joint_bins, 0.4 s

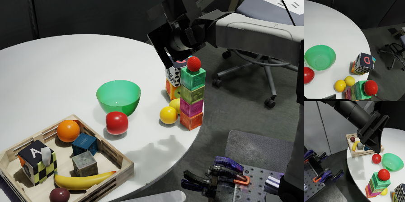R joints -28 95 85 -27 25 -6, 359 -279 305, 44 -72 -54, -67 -66 34, 68. Camera 165 562 822, 24 -75 -62, -95 -30 0

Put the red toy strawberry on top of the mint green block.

127 128 129 128 127 128 236
